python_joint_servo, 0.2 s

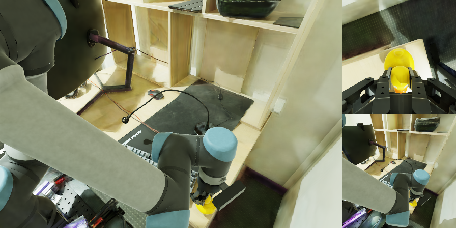R joints -240 -66 113 -137 -90 51, 386 -402 72, 1 0 -100, -93 36 -1, 26. Camera 106 -467 668, 61 45 -65, 60 -80 0
arm.servo_j([-4.192, -1.153, 1.978, -2.398, -1.566, 0.884])
arm.gripper.move(0.026)

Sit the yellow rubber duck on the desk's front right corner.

arm.servo_j([-4.193, -1.149, 1.981, -2.401, -1.568, 0.884])
arm.gripper.move(0.000)
